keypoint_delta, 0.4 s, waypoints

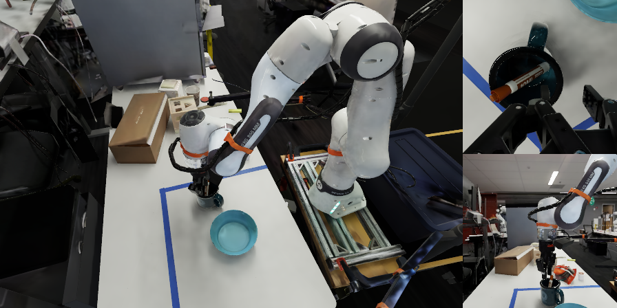R -110 745 495, -1 100 0, -37 0 -93, 38. Camera 899, 0 74 67, 100 0 0

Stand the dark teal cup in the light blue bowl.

R490506501500500497504501505
